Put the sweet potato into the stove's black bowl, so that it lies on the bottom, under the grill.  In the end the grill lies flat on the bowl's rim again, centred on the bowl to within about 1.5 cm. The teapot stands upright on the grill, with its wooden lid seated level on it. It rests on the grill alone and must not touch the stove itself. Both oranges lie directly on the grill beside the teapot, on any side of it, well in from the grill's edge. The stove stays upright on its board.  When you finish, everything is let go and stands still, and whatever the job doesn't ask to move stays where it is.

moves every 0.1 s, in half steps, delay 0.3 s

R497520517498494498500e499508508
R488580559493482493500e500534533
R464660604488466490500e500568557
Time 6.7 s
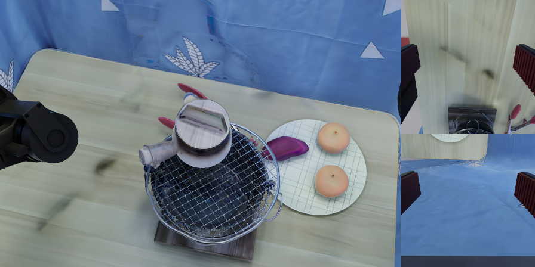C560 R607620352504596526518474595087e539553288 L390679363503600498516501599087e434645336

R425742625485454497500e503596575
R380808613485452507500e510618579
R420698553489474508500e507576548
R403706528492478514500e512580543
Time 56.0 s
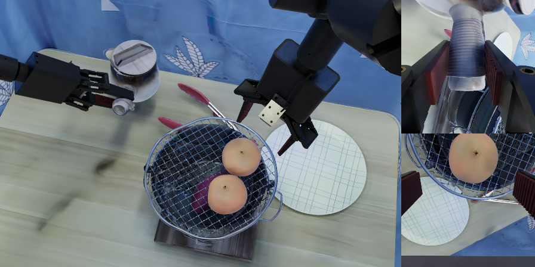C560 R527681355482598504424483563085e546543288 L458710395575564515563423511032e372680309

R563434513e520480486 L502398502
R563434513e514484487 L502400502
R538462509 L502440502
R511490504 L502480502
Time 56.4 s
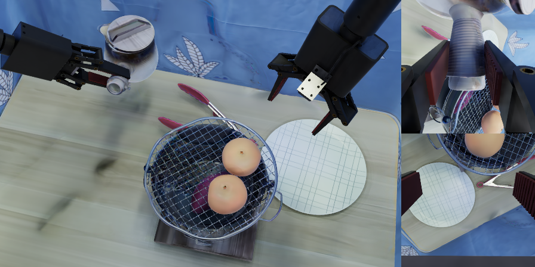C560 R540667357482598504424483562085e553536285 L458690395575564515563423511032e372676317

R500498500
hold
hold
hold
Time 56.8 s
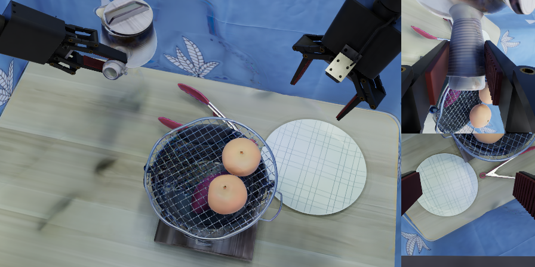C560 R546660359482598505424483563085e555534284 L458680395575564515563423510032e373673323

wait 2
L532508431498522500490e511506492
L589518272500572502490e534518473
L598516159502608498490e549526456
L552506283499566496490e533518470
L518500375500538498490e521510482
L505500430502524500490e511504492
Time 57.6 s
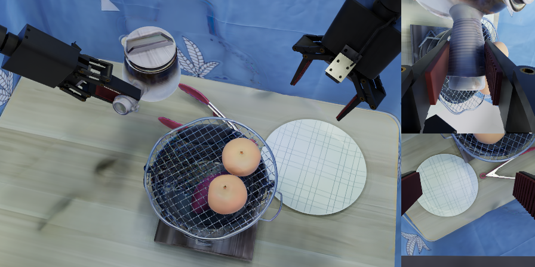C560 R546660359482598505424483563085e555534284 L471682354574564481561423479032e376675320

L504498475500508498490
hold
hold
hold
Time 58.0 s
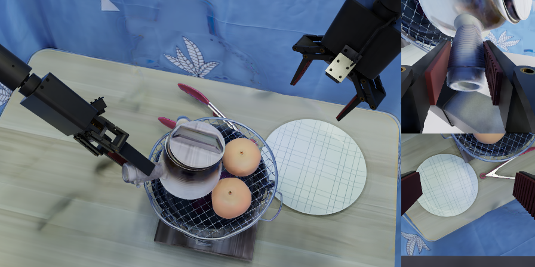C560 R546660359482598505424483563085e555534284 L474682338571563468555423469032e381678316

hold
L500512500
L500524500
L500526498
L500528498
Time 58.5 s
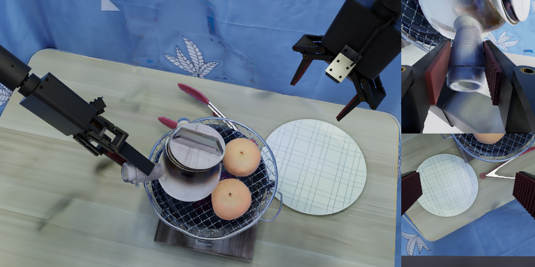C560 R546660359482598505424483563085e555534284 L474682338571563469555423468032e380678315

L500530500e480502489
L498528498e478502492
L496524499
L496518501
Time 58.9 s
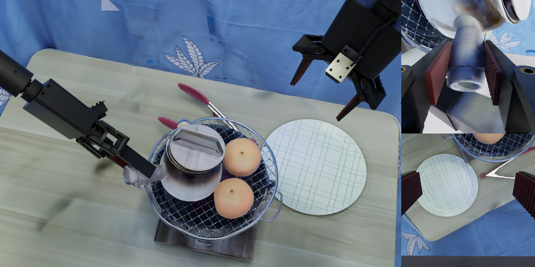C560 R546660359482598505424483563085e555534284 L474686338572562469553422467032e379679313

L496512501497496505540
L496508501495496505540
L494508503498498502535
L498502500500500500516
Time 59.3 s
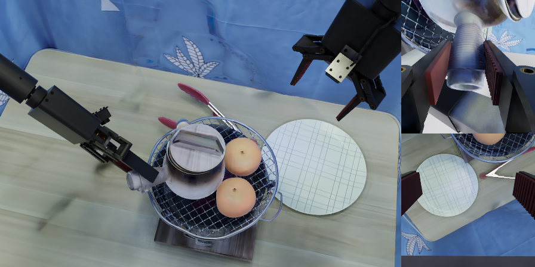C560 R546660359482598505424483563085e555534284 L475689338572561468552421467033e377679311

hold
hold
hold
hold
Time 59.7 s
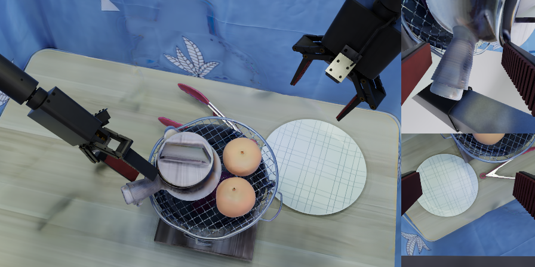C560 R546660359482598505424483563085e555534284 L474690338571563468554422468070e377679311

L487488504
L474478511
L463468519
L455460522
L452456525
L452458525
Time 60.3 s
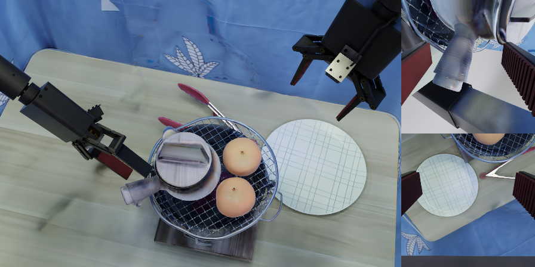C560 R546660359482598505424483563085e555534284 L470688339571562468554422469070e375678313

L472476515
L493492505
hold
hold
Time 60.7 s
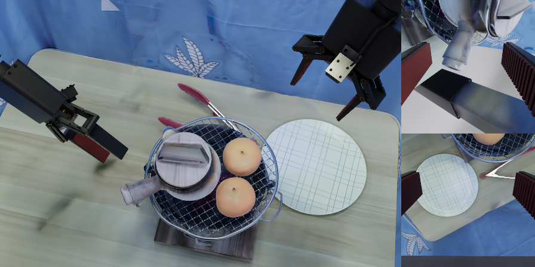C560 R546660359482598505424483563085e555534284 L461680344571563469554422469070e371675319

hold
L500502498502502500500e500500500
L501508496505508495500e501502496
L503516493509516492500e501504494
L504522489512522490500e502506491
L506526489514524487500e502506487
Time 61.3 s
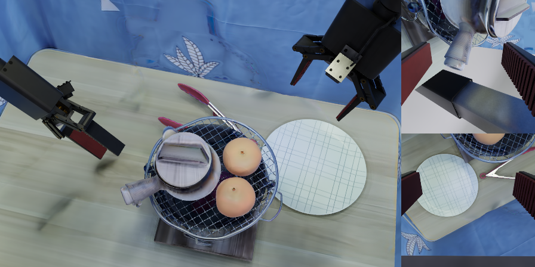C560 R546660359482598505424483563085e555534284 L460679344571563469553422466070e371675319

L506526487514522485500e501508486
L504524487512520486500e501508486
L504518489508516488500e502506489
L503512493505508493500e501504494
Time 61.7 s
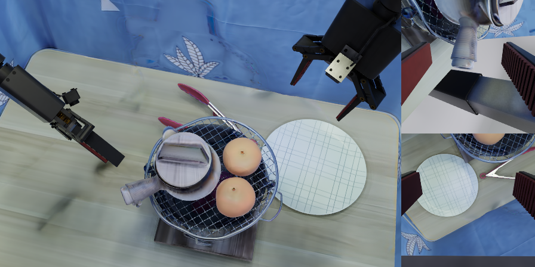C560 R546660359482598505424483563085e555534284 L461684342571560463539423450070e371676318

L502506498e499502496
hold
hold
hold
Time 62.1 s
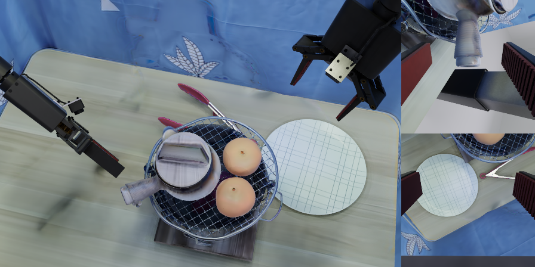C560 R546660359482598505424483563085e555534284 L462687340571557459529423443070e371677315

hold
L507506493
L516512487
L519514484
L510508490
L510510490
L516514489
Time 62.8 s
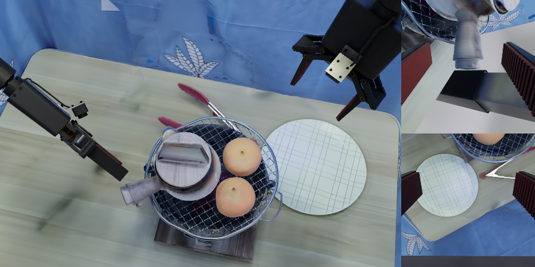C560 R546660359482598505424483563085e555534284 L464689339572557460529423443070e372678314

L520516488
L513510494
L513510492
L516514489
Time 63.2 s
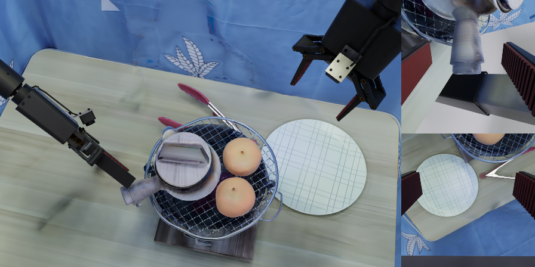C560 R546660359482598505424483563085e555534284 L467691337572557460529423443070e373679311

L518514489
L513510492
L507506495
L506506497e491498504
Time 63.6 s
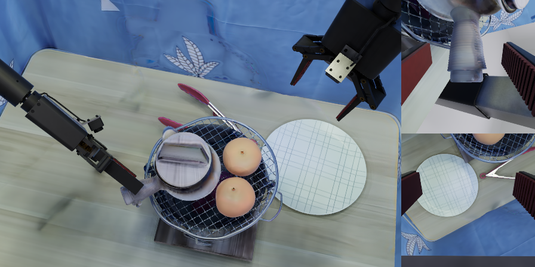C560 R546660359482598505424483563085e555534284 L470693335572557460529423443070e375680310

L504504497500500500460e489496504
L500502498500502500460
L500500500500500500460
L500500502500500500460
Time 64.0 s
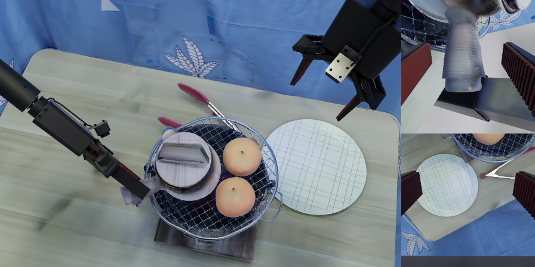C560 R546660359482598505424483563085e555534284 L473695333572556459528423443065e375680308

L500500500500500500468
L500500500500500500468
L500500500500500500468
L497492505497500505490
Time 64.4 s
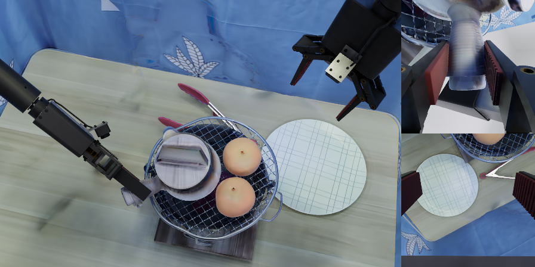C560 R546660359482598505424483563085e555534284 L472695333571557459528423443032e374680309

L496486509492500510490
L494482511491500508490
L494482513491500508490
L496484513491500508490
L496484513491502508490
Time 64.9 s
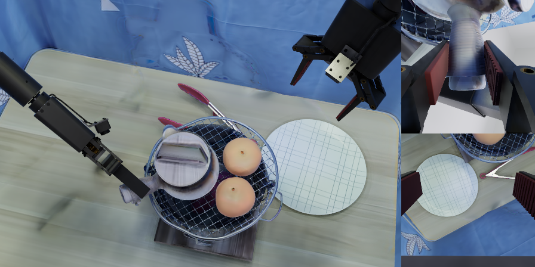C560 R546660359482598505424483563085e555534284 L471694334569558456532422447032e375679313

L496486513492502510490
L496486513492500510490
L496488513491500508490
L496488513491500508490
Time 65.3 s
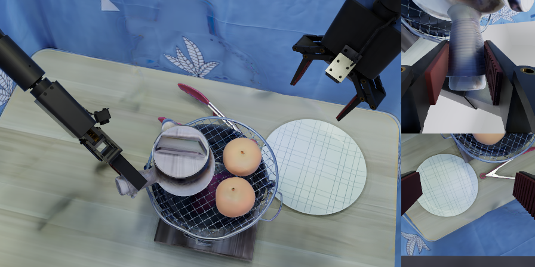C560 R546660359482598505424483563085e555534284 L470691336565559452538420453032e377675320

L499492508495500505490
L500496502
hold
hold
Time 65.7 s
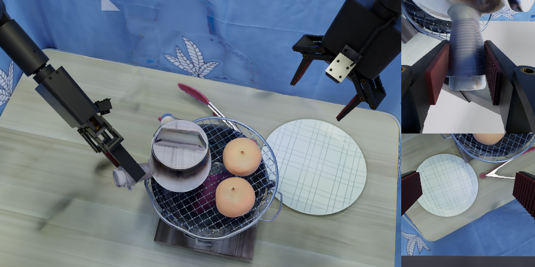C560 R546660359482598505424483563085e555534284 L469689339561560448544420459032e379672325

L507504503501500496490
L513508506503500493490
L511510504
L504508501
L502504500500500500540
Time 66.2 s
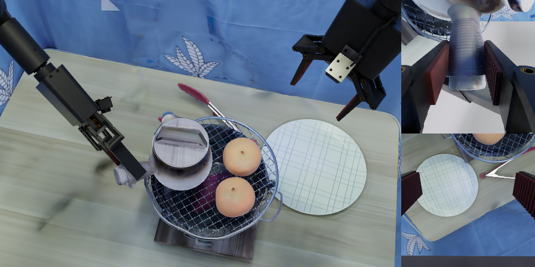C560 R546660359482598505424483563085e555534284 L470689340562560449542420458032e380672326

L500502498500500500540
L500500500500500500536
L500500500498500500517
hold
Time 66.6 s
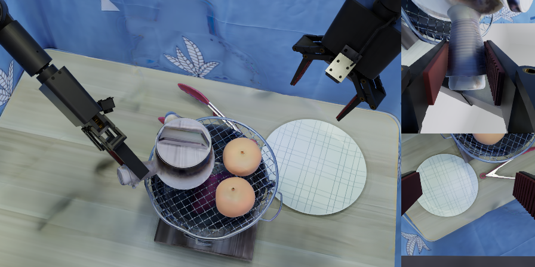C560 R546660359482598505424483563085e555534284 L471690340563559449541420457044e380672325

hold
hold
hold
L490490510
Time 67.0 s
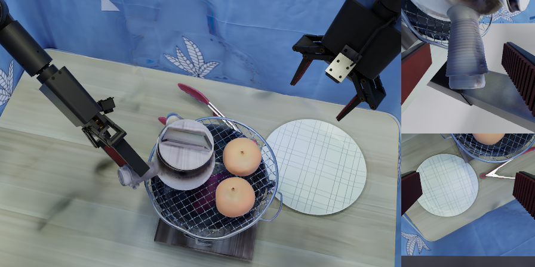C560 R546660359482598505424483563085e555534284 L471690340563559449541420457070e380672325

L479480518
L467468528
L459462534
L458460536
L458460536
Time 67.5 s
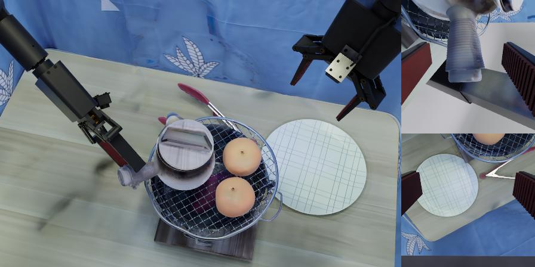C560 R546660359482598505424483563085e555534284 L468687342563558448541419458070e379671327

L474476523
L494492509
L498500500
hold
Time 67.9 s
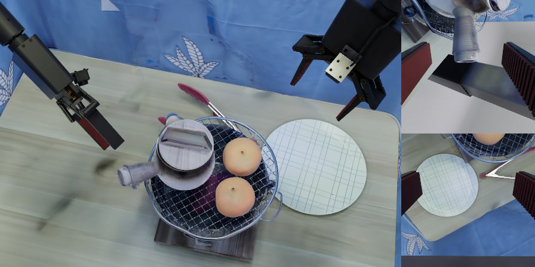C560 R546660359482598505424483563085e555534284 L460680349563559449541419458070e376667333

hold
hold
hold
hold
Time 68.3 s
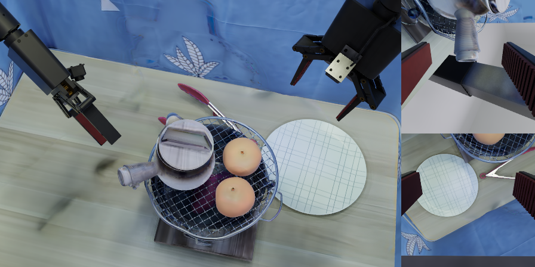C560 R546660359482598505424483563085e555534284 L459679350563559449541419458070e375666334

hold
hold
hold
hold
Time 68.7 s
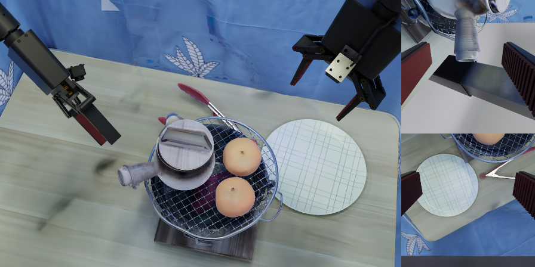C560 R546660359482598505424483563085e555534284 L459679350563559449541419458070e375666334

hold
hold
hold
hold
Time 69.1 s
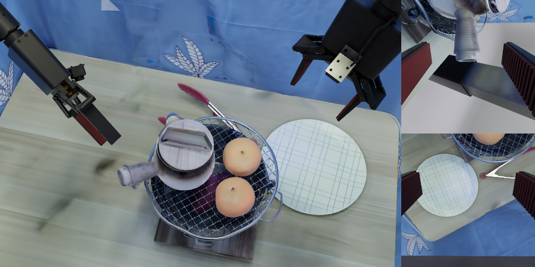C560 R546660359482598505424483563085e555534284 L459679350563559449541419458070e375666334

done
